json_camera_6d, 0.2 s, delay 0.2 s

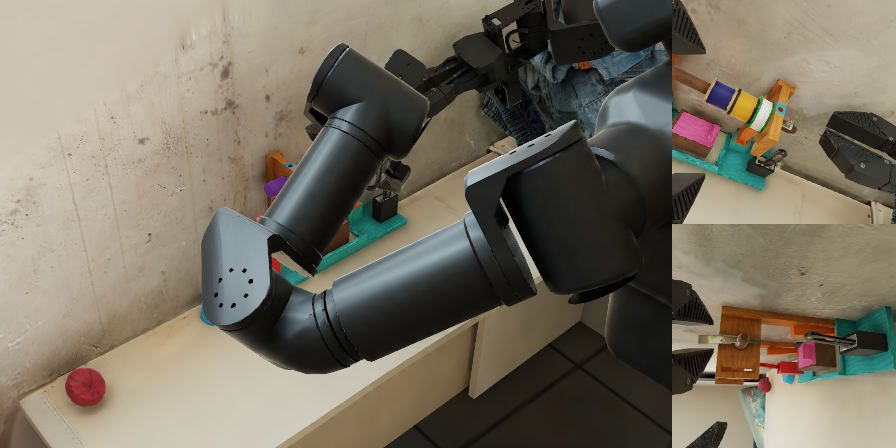R 103 -184 1346, -86 50 -9, 44 63 -65, 22. L 21 -92 1260, -16 13 98, 83 56 6, 102. Camera 904, 0 -79 -61
{"right": {"position": [0.103, -0.184, 1.346], "rotation": [0.267, 0.595, 0.758, 0.436, 0.627, -0.646], "gripper": 0.022}, "left": {"position": [0.021, -0.092, 1.260], "rotation": [0.543, -0.817, 0.194, 0.825, 0.562, 0.057], "gripper": 0.102}}

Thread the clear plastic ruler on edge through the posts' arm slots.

{"right": {"position": [0.115, -0.195, 1.344], "rotation": [0.266, 0.593, 0.760, 0.438, 0.628, -0.644], "gripper": 0.023}, "left": {"position": [-0.006, -0.065, 1.222], "rotation": [0.454, -0.854, 0.252, 0.871, 0.485, 0.075], "gripper": 0.094}}
